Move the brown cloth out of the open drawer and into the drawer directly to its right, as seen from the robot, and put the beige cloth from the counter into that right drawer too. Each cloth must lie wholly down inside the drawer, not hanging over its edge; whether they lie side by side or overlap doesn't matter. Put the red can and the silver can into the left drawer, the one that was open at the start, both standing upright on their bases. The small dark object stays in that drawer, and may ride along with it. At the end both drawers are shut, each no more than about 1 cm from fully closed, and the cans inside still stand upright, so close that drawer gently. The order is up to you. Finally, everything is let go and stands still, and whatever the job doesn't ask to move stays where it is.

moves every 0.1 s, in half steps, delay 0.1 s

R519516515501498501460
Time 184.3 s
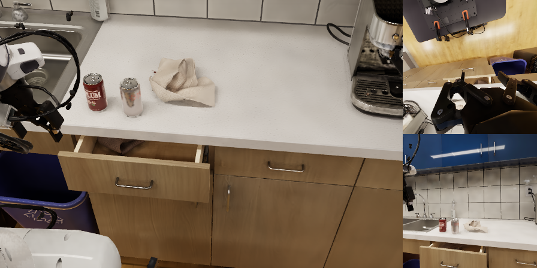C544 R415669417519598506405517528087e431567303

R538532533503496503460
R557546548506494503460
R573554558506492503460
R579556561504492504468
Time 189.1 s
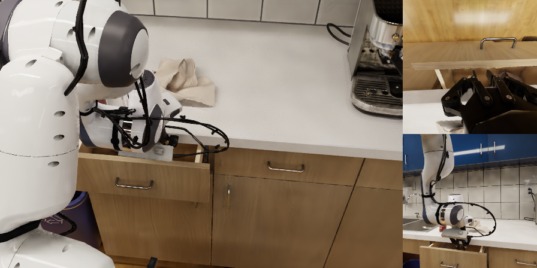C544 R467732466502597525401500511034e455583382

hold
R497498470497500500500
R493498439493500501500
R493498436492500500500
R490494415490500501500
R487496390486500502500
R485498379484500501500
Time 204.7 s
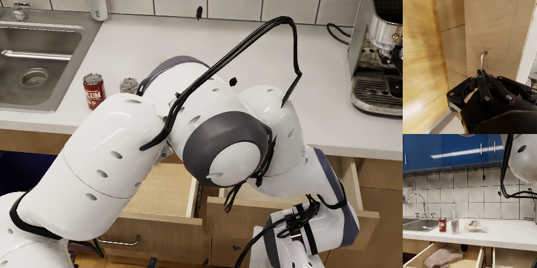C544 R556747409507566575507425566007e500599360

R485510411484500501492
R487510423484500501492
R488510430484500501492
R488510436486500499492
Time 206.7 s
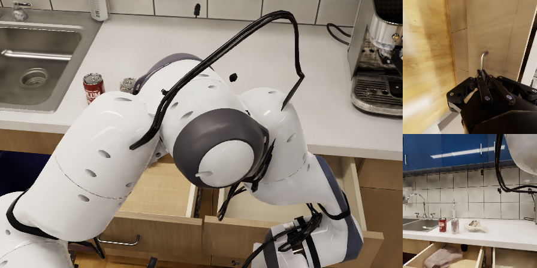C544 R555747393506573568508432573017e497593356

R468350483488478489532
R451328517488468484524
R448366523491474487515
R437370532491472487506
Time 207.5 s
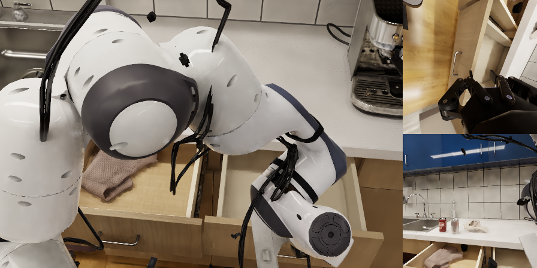C544 R549714402499580560480441578050e475574350

R417410591487462482500
R425430575488468484500
R434446562488472487500
R451466536491478490500
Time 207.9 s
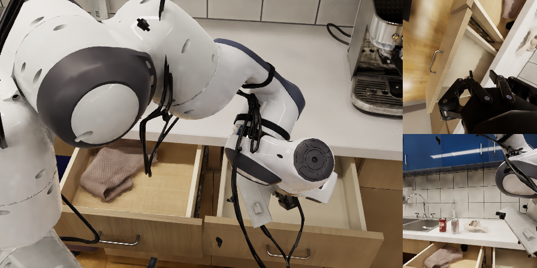C544 R539700419495583555461448576050e464568348

R454466536491478490500
R457464542489478488500
R455458554489476488500
R461462549492480488500
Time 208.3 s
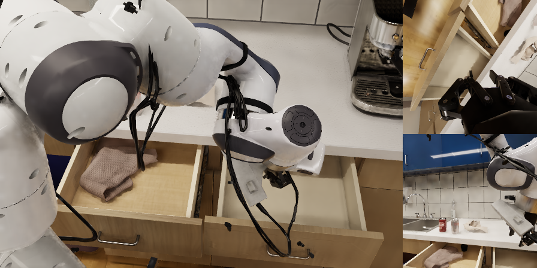C544 R533695427493586550450454573050e460567347

R462460553492478488500
R463460555492476488500
R461456562491474487500
R468462551493480490500
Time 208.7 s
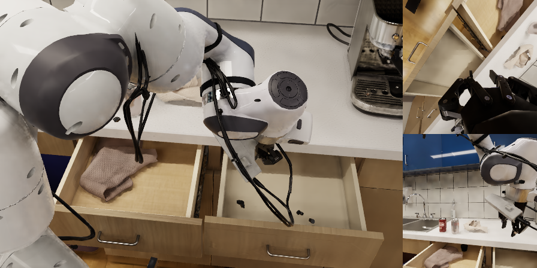C544 R529690436493588546441459569050e457566347

R463466555493478490500
R460468557491476490500
R457466566491474490500
R460474555492478491500
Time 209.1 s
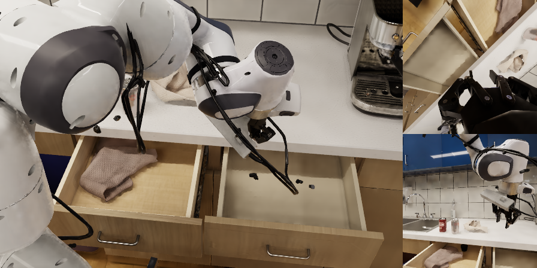C544 R523684447494590542431466564050e455566348

R459480559490476492500
R459486559490474492500
R455486570489472491500
R464492559489478494500
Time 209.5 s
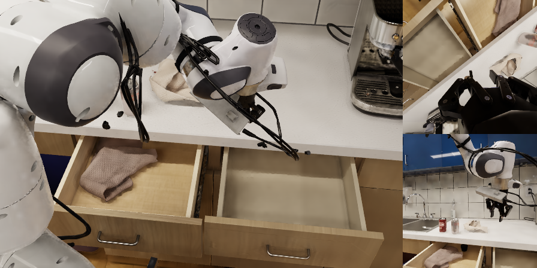C544 R517680456494592539423471557050e454567350

R463496563489476494500
R460500566488474492500
R456500574486472491500
R464502562488478492500
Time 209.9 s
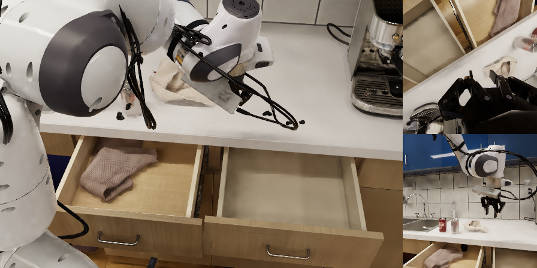C544 R512678465495593535417476550050e455568354

R461506565489478494500
R461510565489476491500
R456512574488472489500
R463512560488476492500
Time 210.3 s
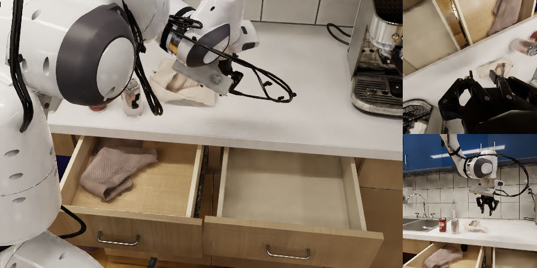C544 R504678477496595531410483541050e455570361

R461514565488476492500
R461516567488476492500
R458516576486474491500
R466514563489478494500
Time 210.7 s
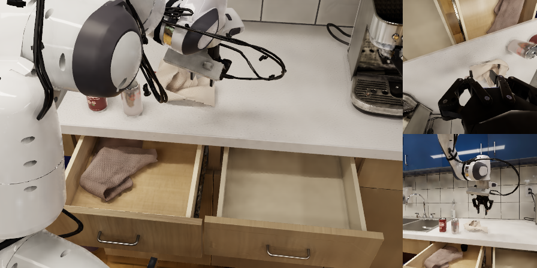C544 R498679486498596526406489532050e456574367

R464516565490478492500
R467516562489478491500
R469514561489478491500
R467512556489480494500
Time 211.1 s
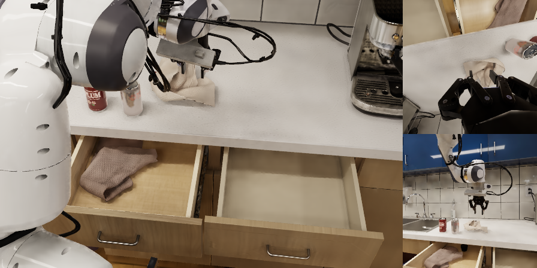C544 R493681495499597524403493524050e456577373

R476510546490484495500
R482510537490486495500
R489508529493488495500
R490506525493490495500
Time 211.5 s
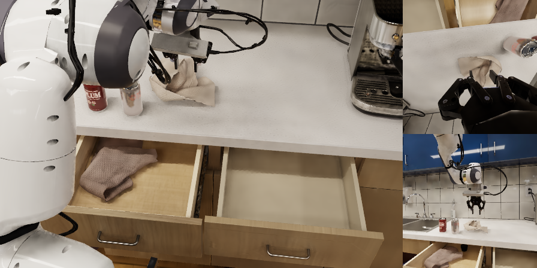C544 R488682502500598521402497517050e456581379

R490506519494490497500
R491506517493490498500
R489506515493490498500
R489504515493490498500
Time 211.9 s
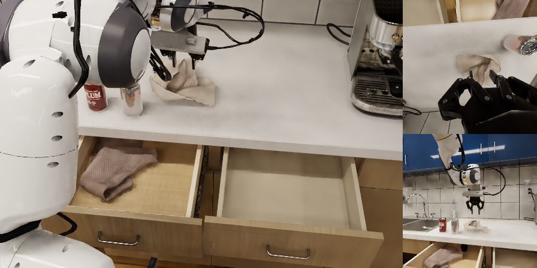C544 R487682505501598520401498514050e456583382

R492504512493492498500
R495504507494492497500
R497504503496494498500
R500502500496496498500
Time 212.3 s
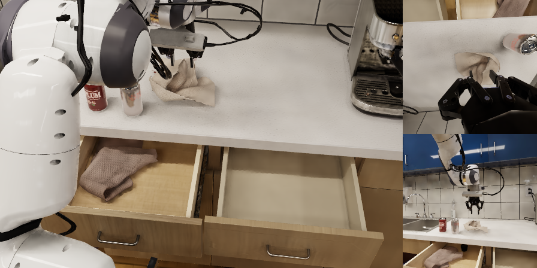C544 R485683507502598519401499513050e456585383

R500502497494496500500
R500502497494496500500
hold
hold
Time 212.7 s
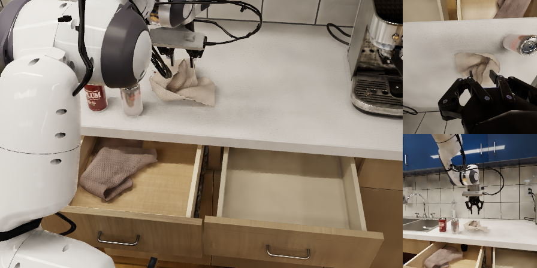C544 R485683507502598518401500512050e456585384

hold
hold
hold
hold
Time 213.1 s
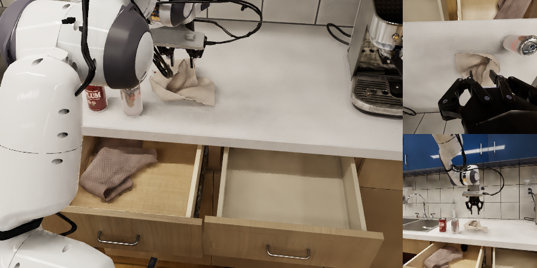C544 R486683507502599517401500511050e456586384

hold
hold
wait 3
R500528503500498500475
R500556506500498500475
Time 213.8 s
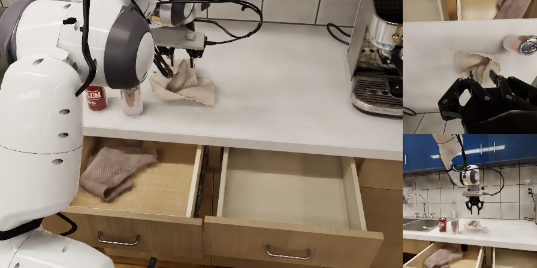C544 R485683507501599517401500511049e457586385

R501582510500496500477
R502596517501496499487
R502580517
R503570519504496499500
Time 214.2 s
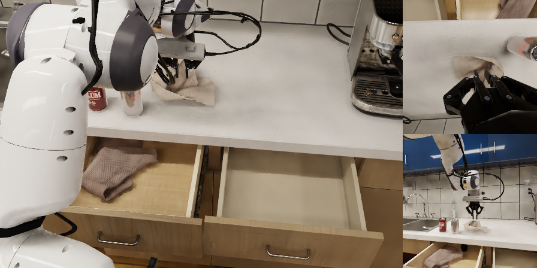C544 R485694507501599515401499510024e457590388

R502556520504496499500
R502546520506496497500
R503542519506496497500
R503528516506496497500
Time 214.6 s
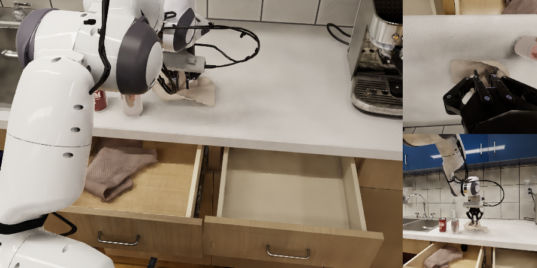C544 R485703508501599515400499510025e458593391

R502530511
R502536509
R502542509
R501546507
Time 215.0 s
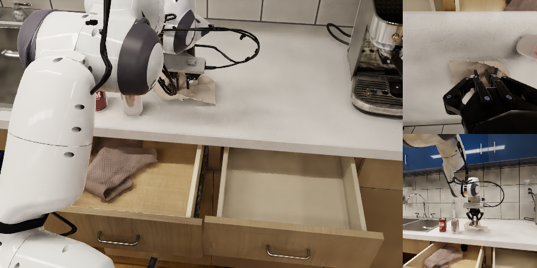C544 R485704509501599516400500509025e459594391

R501550507
R501552504
R501550504
R501546504
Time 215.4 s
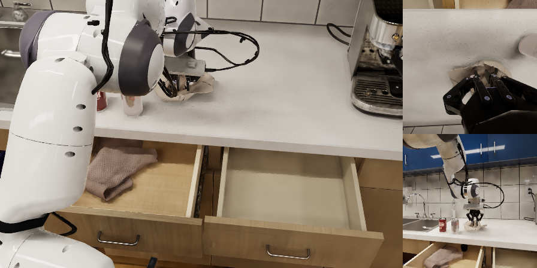C544 R485706509501599516400500509025e459595392

R500542503
R500542503
R501540501
R501540501
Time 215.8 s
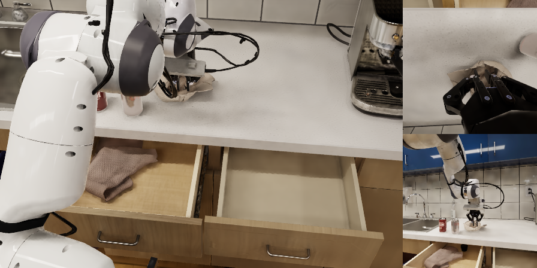C544 R485706510501599517400500509025e459595392

R501540501
R501540501
R500540500
R500540500
R500540500
R500540500
R500540500
R500540500
R500540500499498499475
R500540500499498499475
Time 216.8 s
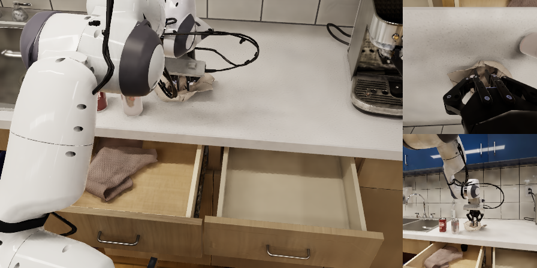C544 R485706510501599517400500509024e459595392

R501540499499498499477
R506542497499500499487
R507540496499500499490
R507540496499500499490
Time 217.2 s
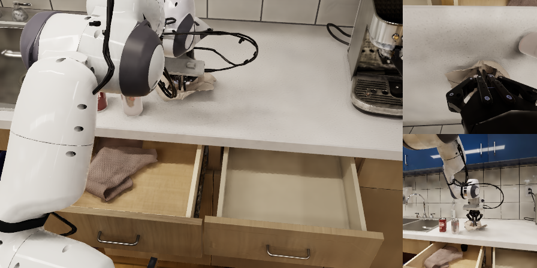C544 R485706510501599517400500509010e459596392

R507540496499500499490
R506540495
R506540495
R506540495
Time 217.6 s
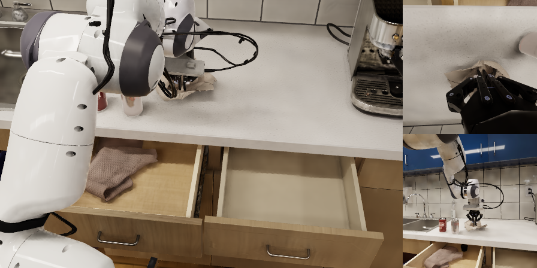C544 R485706510501599517400500509009e459596392

R506540495
R506540495
R506540495
R506540495
R506540495
R506514495
R506486495
R507446493
R506406492
R512374489
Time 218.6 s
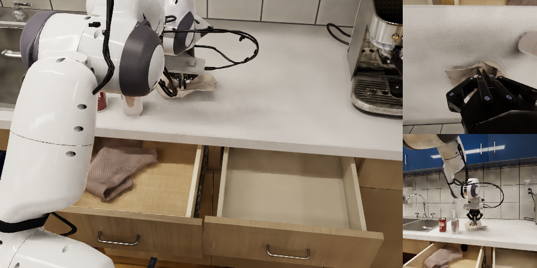C544 R485703511501599517400500509009e459595392

R518354490
R529354490
R539360492500502500491
R537388496
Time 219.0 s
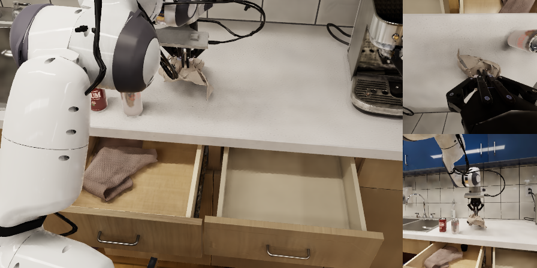C544 R489680511502599516400501510009e458589387

R531414499
R517452501
R504478502
R496492501
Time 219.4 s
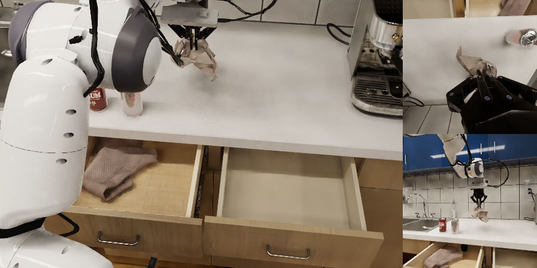C544 R494670511503599516401501511009e459588385

R493498501
R493498501
R494498503
R494498503
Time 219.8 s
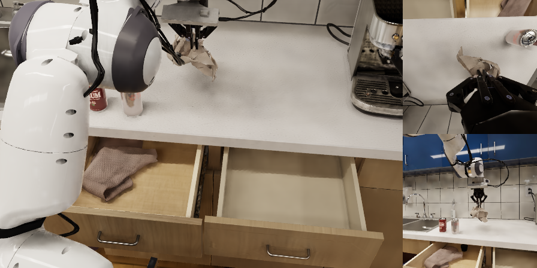C544 R494670510503599516401501510009e459588385

R494498503
R494498503
R496498501
hold
